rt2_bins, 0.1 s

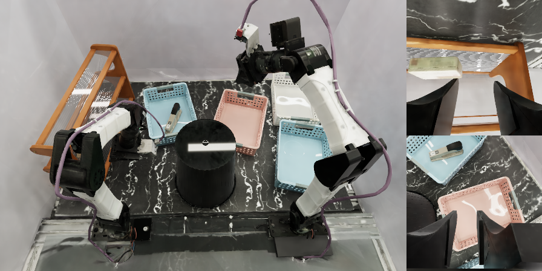R 375 -105 365, 56 62 -55, 79 -61 12, 27. L 251 353 103, -5 36 -93, -100 -9 2, 44. Camera -199 21 864, 57 0 -82, -2 -100 -1

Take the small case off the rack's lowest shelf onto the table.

0 128 128 128 128 128 128 181 130 136 123 137 127 128 185
